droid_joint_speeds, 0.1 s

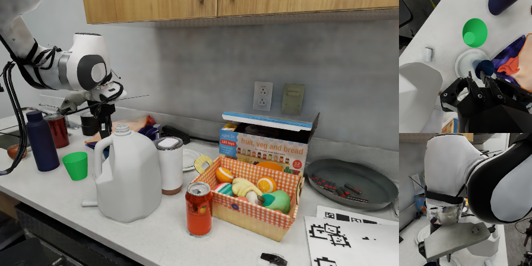R joints 21 18 18 -124 -2 150 70, 462 391 122, 8 15 -99, 47 87 17, 32. Camera 178 -348 448, 64 67 -38, 72 -70 -1

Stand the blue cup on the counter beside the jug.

[0.04, 0.16, -0.03, 0.07, -0.08, 0.08, 0.05, 0.64]
